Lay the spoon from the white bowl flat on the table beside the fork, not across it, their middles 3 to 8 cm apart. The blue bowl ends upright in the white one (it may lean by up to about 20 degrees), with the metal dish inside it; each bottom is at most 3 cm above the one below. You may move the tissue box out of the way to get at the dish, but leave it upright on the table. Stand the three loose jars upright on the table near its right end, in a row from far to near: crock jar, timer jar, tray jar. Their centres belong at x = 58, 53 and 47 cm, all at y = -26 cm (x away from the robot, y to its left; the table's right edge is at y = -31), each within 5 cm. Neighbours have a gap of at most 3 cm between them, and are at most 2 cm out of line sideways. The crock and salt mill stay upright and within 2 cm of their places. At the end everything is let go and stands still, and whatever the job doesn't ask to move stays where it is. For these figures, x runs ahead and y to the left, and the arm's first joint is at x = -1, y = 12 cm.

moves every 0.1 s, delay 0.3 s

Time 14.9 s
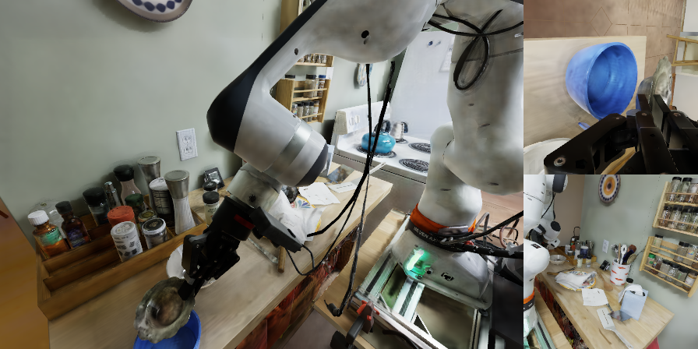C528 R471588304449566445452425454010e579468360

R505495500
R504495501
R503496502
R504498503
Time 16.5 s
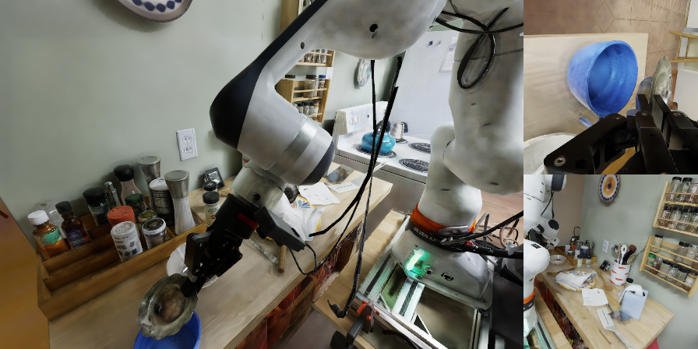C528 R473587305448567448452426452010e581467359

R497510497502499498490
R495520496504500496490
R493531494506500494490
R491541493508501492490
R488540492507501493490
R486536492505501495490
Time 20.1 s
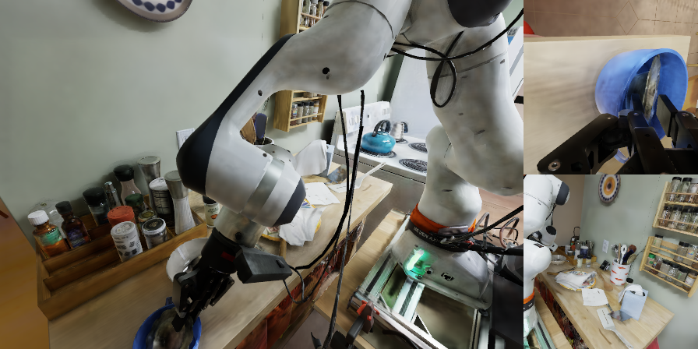C528 R469605302454575453447434447020e565478359

R500496497
R500496497
R500496497
R500496497
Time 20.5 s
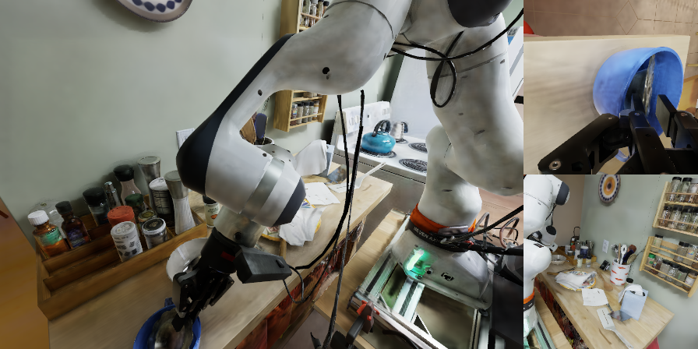C528 R469605302454575453448434446020e565478359

R500497498
R499498500
hold
hold
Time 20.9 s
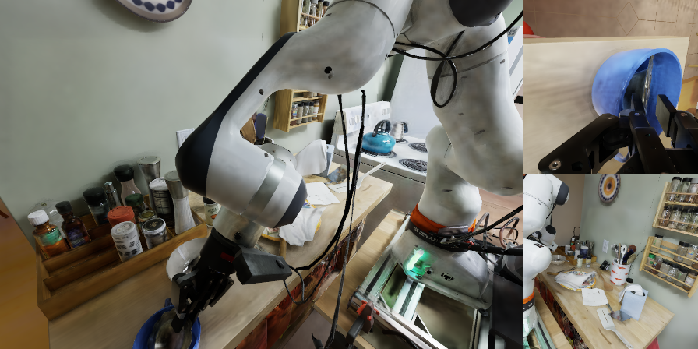C528 R469604301454575453447434446020e565478358

hold
hold
hold
hold
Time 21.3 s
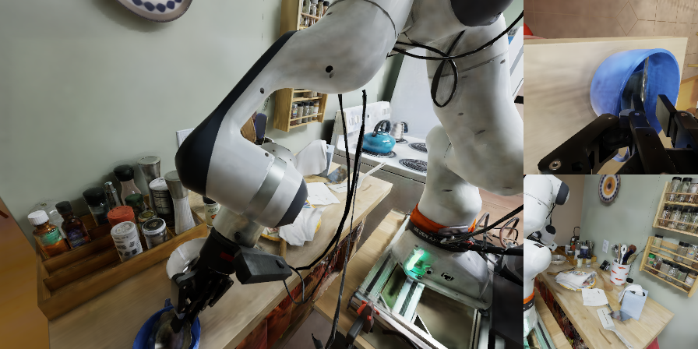C528 R469604301454575453447434446020e565478358

hold
hold
hold
hold
hold
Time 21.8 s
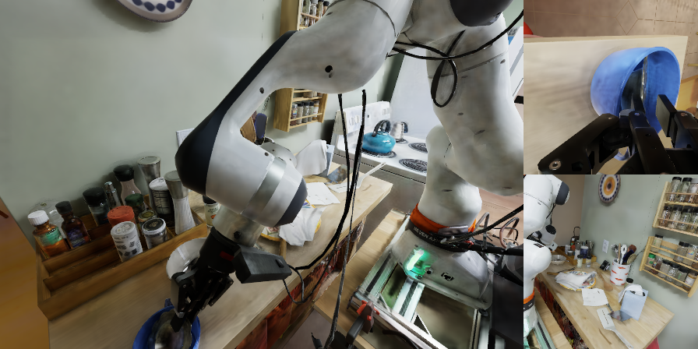C528 R469604301454575453447434447020e565478359

R506490504
R510481509
R515472517501498500500
R520466523502496500500
R522468531505488501516
R523472538508481502516
R523476551512471502534
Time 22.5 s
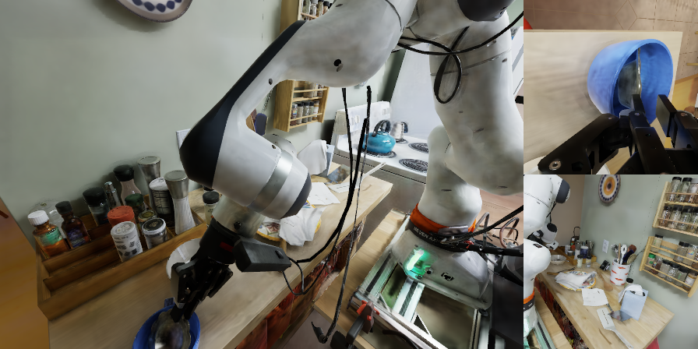C528 R468598305453575454449434445020e570474360

R523479563515465502525
R521481574518461503530
R519482579519458503521
R517486579520456504512
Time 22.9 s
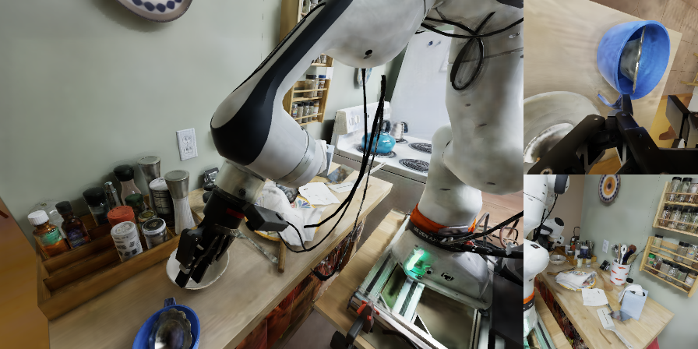C528 R470591315460578452465439429042e579468362

R512489578520454505500
R504492577519453506500
R497494576519452506500
R490494573518452506500
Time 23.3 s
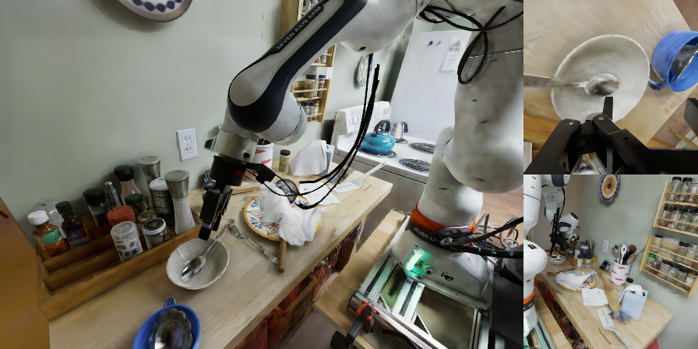C528 R474586343478588458506459409068e587465366

R483496569517452505500
R477498564517452505500
R472499562517452504500
R472500552514458503500
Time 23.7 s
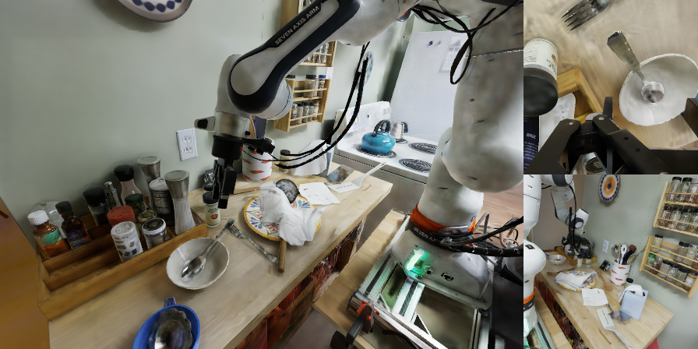C528 R474582367488595473549482415068e586465370

R474501543511465502500
R481503526505477501500
R488505514502486499500
R493505505499491498500
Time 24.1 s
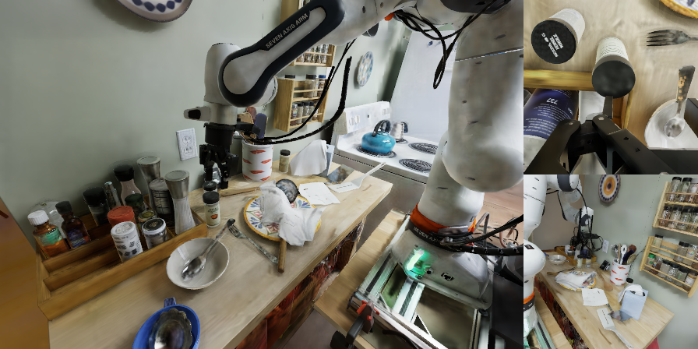C528 R468580382491599486578498437068e582468374

R495505502499494498500
R496505501498495498500
R497505501498495498500
R497505501499497499500
